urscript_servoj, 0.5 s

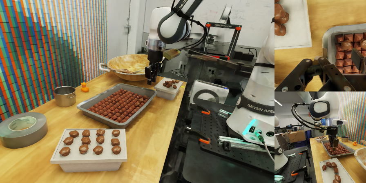R joints -9 5 2 -147 -2 152 1, 449 -55 113, -1 -1 -100, 10 99 -2, 44. Camera 213 680 414, 35 -83 -43, -90 -43 9
servoj([-0.1609, 0.0811, 0.0435, -2.5575, -0.0286, 2.6466, 0.0122])
rq_move(120)

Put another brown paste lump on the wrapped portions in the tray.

servoj([-0.2470, -0.0580, -0.0340, -2.6845, 0.0054, 2.6364, -0.2221])
rq_move(122)
